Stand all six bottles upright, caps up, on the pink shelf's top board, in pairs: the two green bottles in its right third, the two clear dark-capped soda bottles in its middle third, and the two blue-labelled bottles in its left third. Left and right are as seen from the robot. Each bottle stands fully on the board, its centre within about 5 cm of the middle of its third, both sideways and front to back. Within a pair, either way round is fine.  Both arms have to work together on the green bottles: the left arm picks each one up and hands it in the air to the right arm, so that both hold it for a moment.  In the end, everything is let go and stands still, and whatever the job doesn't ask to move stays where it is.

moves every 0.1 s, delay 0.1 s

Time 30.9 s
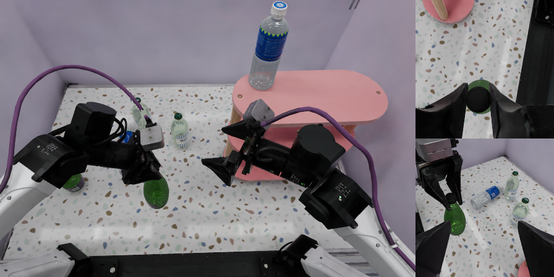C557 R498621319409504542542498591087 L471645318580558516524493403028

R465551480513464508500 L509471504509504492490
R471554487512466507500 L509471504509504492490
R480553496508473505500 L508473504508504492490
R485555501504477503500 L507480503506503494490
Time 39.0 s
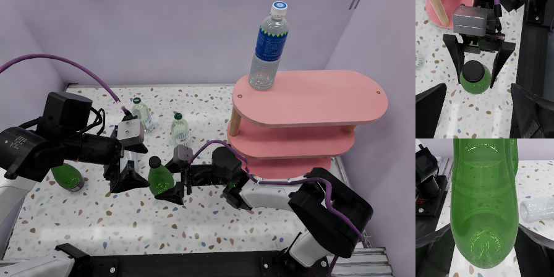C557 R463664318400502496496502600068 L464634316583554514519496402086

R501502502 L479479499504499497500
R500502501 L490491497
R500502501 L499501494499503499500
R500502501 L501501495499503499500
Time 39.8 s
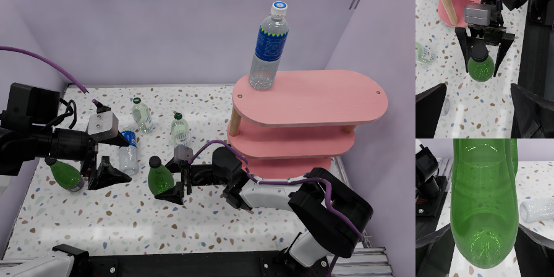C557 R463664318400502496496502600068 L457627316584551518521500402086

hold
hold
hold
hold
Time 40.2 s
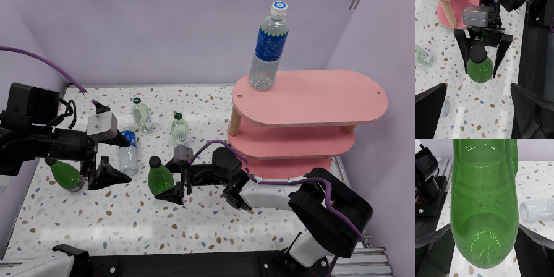C557 R463664318400502496496502600068 L457627315585551517520500402086

hold
hold
hold
hold
hold
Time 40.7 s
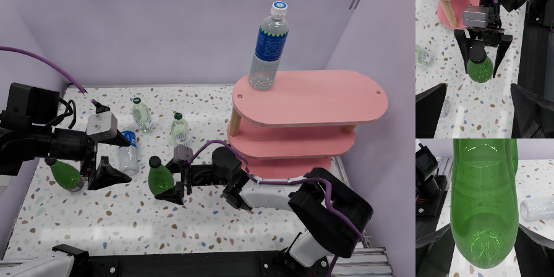C557 R464664318400502497497502600068 L457627315585551517520500402086

hold
R510501500497504496490 L491504500500496500500
R520503501493508492490 L482507501500492500500
R537492499492513490490 L467512500500485500500
R551476496493516491490 L457513498501481500500
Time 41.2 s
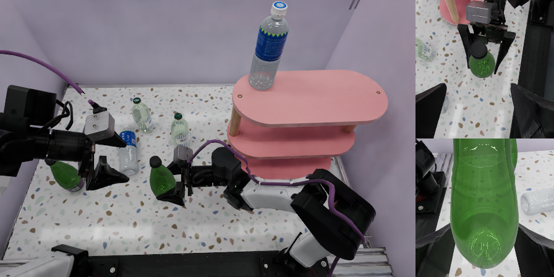C557 R467667318401510502502509600068 L452629317583551523528499404086

R561457496496519494490 L450515497502478500500
R564448496498520495490 L447516498502477500500
R564450495497519496490 L446518500502476500500
R562455494495518495490 L446519502502476500500
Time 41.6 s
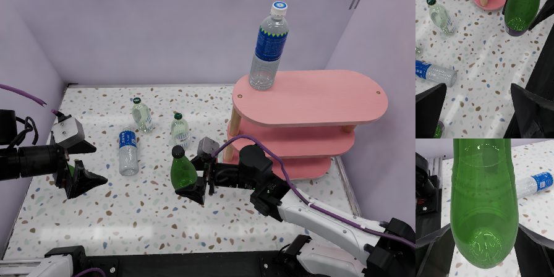C557 R483652317402510518519507598068 L436633317573551546552501415086

R559450496495517496490 L445519504502475500500
R557440496498517499490 L443518507502474500500
R557432493500515501490 L440517508502473500500
R555429489501512503490 L438516509503472501500
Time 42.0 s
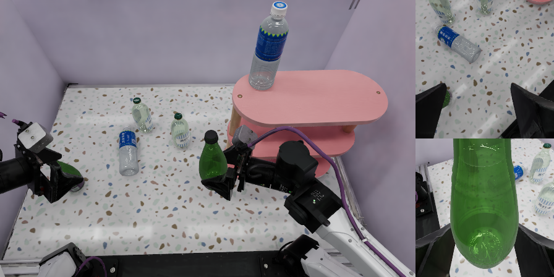C557 R503634318409512540541508591068 L413640319550551570581502441086

R554430489502510503490 L437515510503471501500
R551432489503508504490 L435515512503471502500
R552438497504509503490 L440513513503473502500
R553443504505511502490 L443513513503473502500
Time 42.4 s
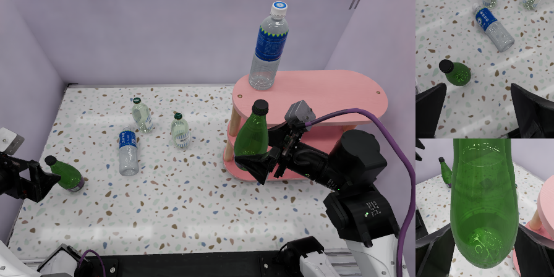C557 R521614321418506557557505582068 L397645321530550582594502465086

R558451518504515500490 L456515514501479501500
R563459531503518500490 L465516514500482501500
R568472543501521500490 L482516512499490501500
R572480550501524500490 L495517510498496500500
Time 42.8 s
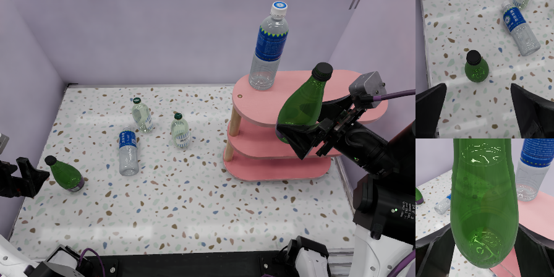C557 R542597328435500576576499565068 L386651323515549586599500483086

R572483552502524500490 L501511507
R573482552504526498490 L501504505
R574483553505527497490 L497500503499498502500
R573481552506527496490 L496499502499497503500
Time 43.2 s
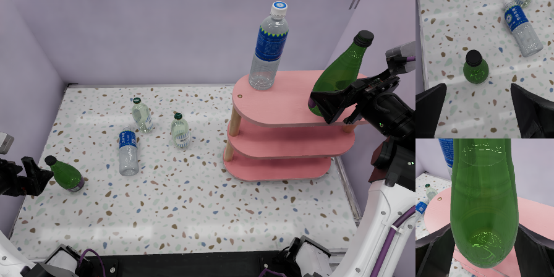C557 R567597349458503591591504542068 L386655325516550585599498483086

R569483552506525496490 L497500501499498502500
R567486552506524496490 L497500501499498502500
R558489545506520495490 L497500501
R548489540506516495490
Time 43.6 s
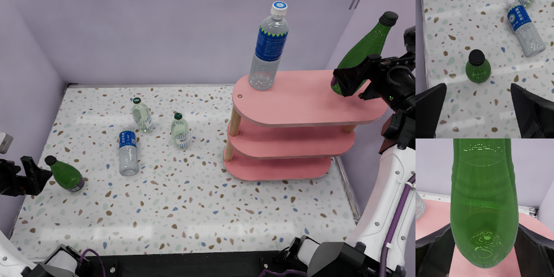C557 R584600365477505597597506523068 L385655325514550585599498485086

R534485529507511494490
R523480522508507493490
R512478513509504493490
R504480509508501493490
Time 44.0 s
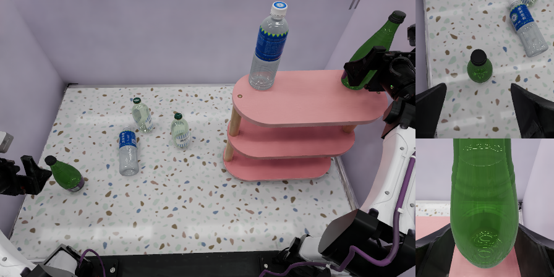C557 R596605375489509599599508510068 L385655325512551585599499486086

R500481505507500494490
R498480504507499494490
R498480502507499494490
R498479502507499494490
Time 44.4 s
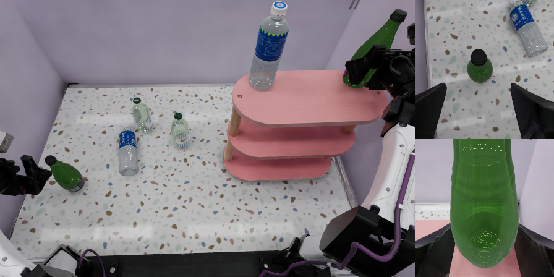C557 R597606376491508599599507508068 L385655325512551585599499486086

R498480502507499494490
R497480502507498494490
R497481501506498495490
R498483501505499496490
R498487500504499497490
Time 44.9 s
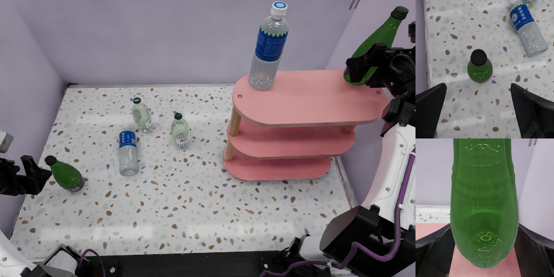C557 R597603377491505599599505509068 L385655325512551585599499486086

R498491500503499497490
R498496499
hold
R499501499
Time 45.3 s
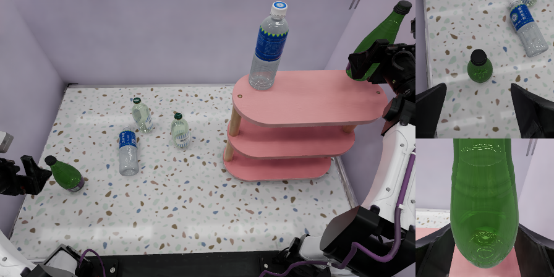C557 R597600377491502600600502509068 L385655325512551585599499486086

R499501499
hold
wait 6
R500506499501500500490 L491502514504496503500
R500511500502500499490 L482505529507493507500
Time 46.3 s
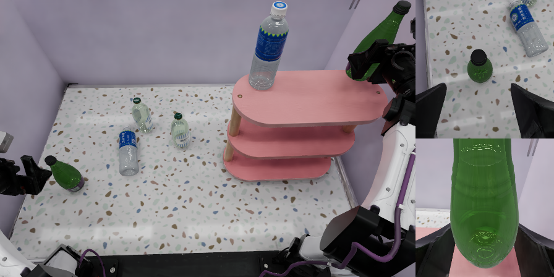C557 R597600377490502599599501510068 L385655326512551585599499486086

R500518500 L486518541507493506500
R500524499500500500490 L489527546505493504500
R499523497499500501490 L493529539502494502500
R498516496499500501490 L495527531500495501500
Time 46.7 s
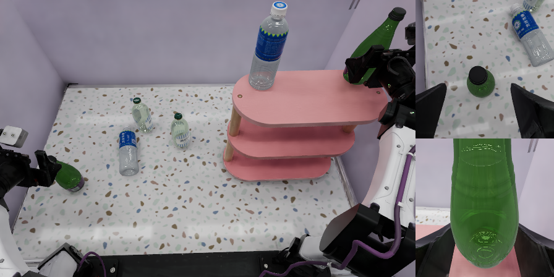C557 R597605378490502599599502510068 L387662335513548587599502484086

R498510495 L496521520499497501500
R498509496 L498516512498498501500
R498510496 L497508508
R498510496 L495506504499497501500
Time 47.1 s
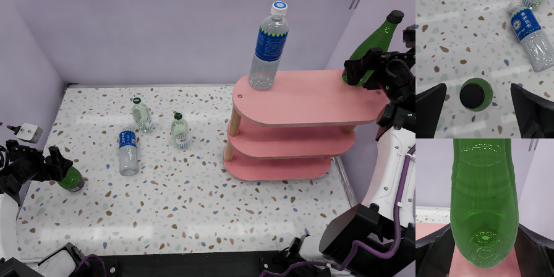C557 R597606378490502599599501510068 L389670341516551585598499482086

R498510496 L493504502500496501500
R498510496 L493503502500496501500
R498509497 L494503502500496502500
R500510498498500502490 L493503501500497502500
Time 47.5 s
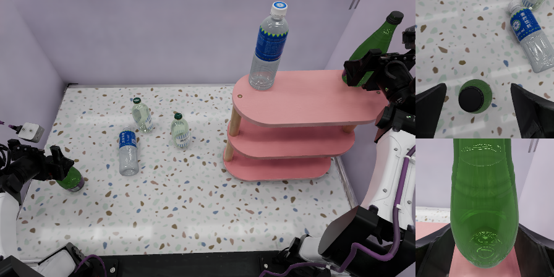C557 R597606377490500599599500510068 L389670342516550585598498483086

R501510500497501502490 L494503501500497502500
R501510501497501502490 L495502500
R501509501497500502490 L498501501
R502509501497501503490
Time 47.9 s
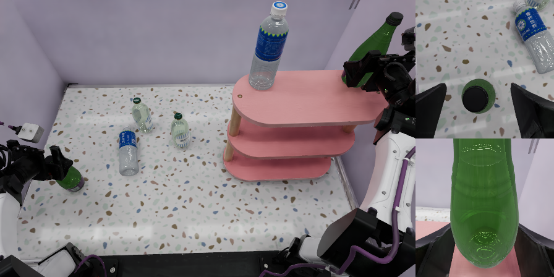C557 R596606376490500599599500510068 L387671342513551585599500485086

R502509501497501502490
R501509501497500502490
R502509501497500502490
R501509501497500502490
R501509501497500502490
R501509501497500502490
R501509501497500502490
R501508501497500502490
R501508501497500502490
R501508501497500502490
R501508501497500502490
R500508501497500502490
R500507501497500502490
R501507501497500502490
R501507501497500502490
R501507501497500502490
R500507501498500502490
R500507501498500502490
R501507501498500502490
R501507501
R501506501
R500506501
R501505501
R501505501
R501505501
R500505501
R500505501
R500505501
R500505501
R500504500
R500504500498500501520 L500500500500500499460
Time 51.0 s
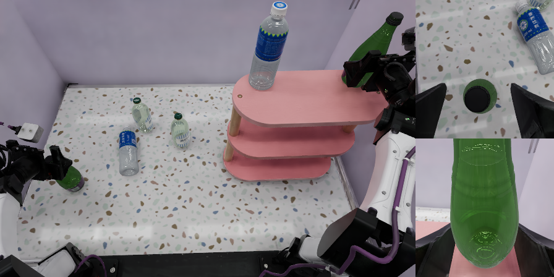C557 R596606376490500599599500510068 L387671342512551585599500486086

R500505500498500501520 L500500499500500499460
R500504501498500501519 L500500500500500499460
R500488500505500496500 L501500500500501499460
R499468498511500492500 L501500500500501500460
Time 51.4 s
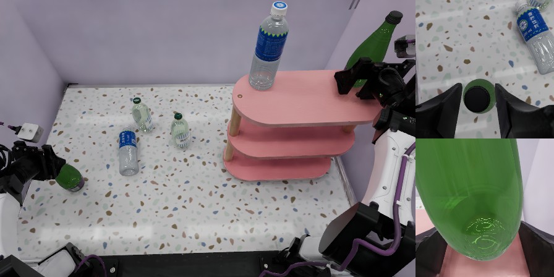C557 R597616377489511599599509510087 L387671342512551585599500486036

R499468498511500492500 L501500500500500500472
R499468498511500492500 L500500500500500500473
R498469498511500492500 L500500500500500500473
R498471498510500493500
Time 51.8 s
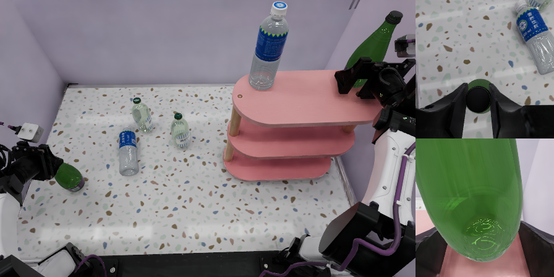C557 R597614377490509599599507510087 L387671342512551585599500486028

R496477488507498495500 L503487497499501499490
R495486479503496498500 L505475495498501498490
R494494468500494500500 L513450494500506500490
R495501460498494502500 L519427496504510503490
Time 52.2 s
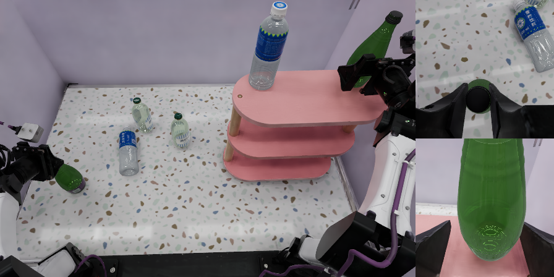C557 R595606373488501599599501512087 L388671340514554583599496486028

R488510449495492504500 L536419499510519506490
R479518442493489506500 L551420500517527509490
R461522442492485506500 L566435495517531507490
R446523445492481506500 L573447489514532504490
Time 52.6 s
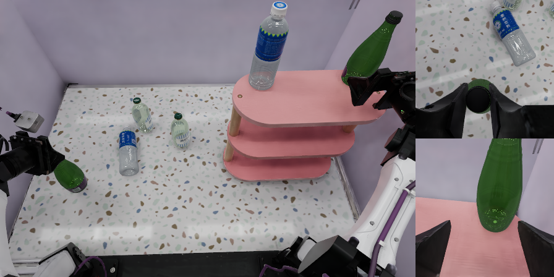C557 R592601354482498598598497518087 L401656337528555579595497468028

R433525452492478506500 L573453488512531502490
R431528457491477507500 L571453490513530502490
R434530462490478507500 L570452491514530501490
R437531465490479508500 L570451490515529500490
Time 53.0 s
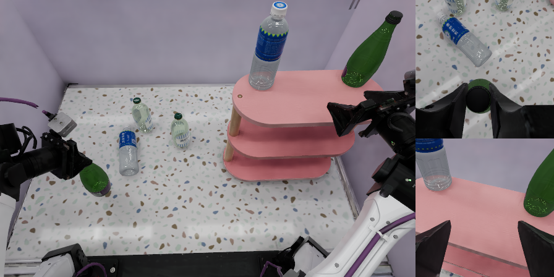C557 R573601340465499594594494535087 L422653332550556566582495443028

R440530471490480507500 L570452490514528499490
R441530475490482507500 L570454490513527498490
R443529482492483506500 L569457490512527497490
R446531487492486505500 L568459492511526497490
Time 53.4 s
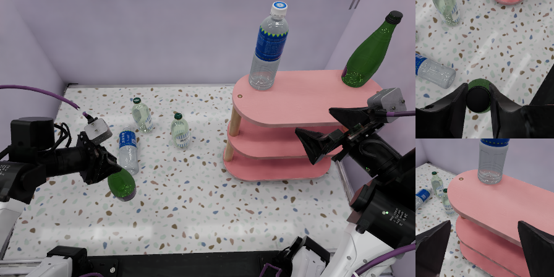C557 R551603327446499584584490554087 L446648325571555544556495418028

R453535495493489506500 L561461494511523496490
R458535500494492505500 L555460497511520495490
R457535501496491505500 L543461501512515494490
R453532502498489505500 L536461504512511494490
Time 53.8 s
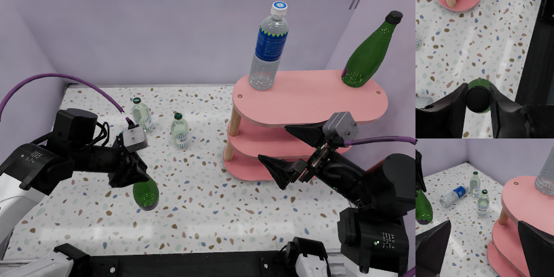C557 R530610317426497567567490574087 L464647318579558520530491405028

R445532499502482505500 L527462507512508493490
R439534496504476506500 L523462508513506492490
R440541499506473505500 L515464510513503492490
R441544501507470504500 L511465510513501492490
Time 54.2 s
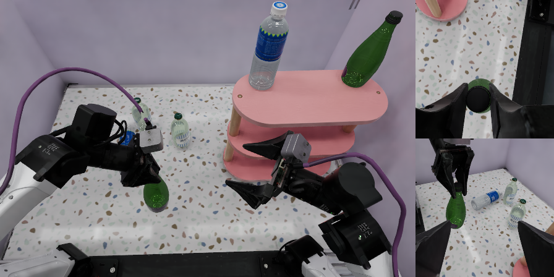C557 R511620310409493541542490590087 L471647316580558512522490403028

R446551509505471502500 L509464512513500492490
R451556510504471500500 L508464513513500492490
R459557510501474499500 L508464513513500492490
R466555508499477499500 L508464513513500492490
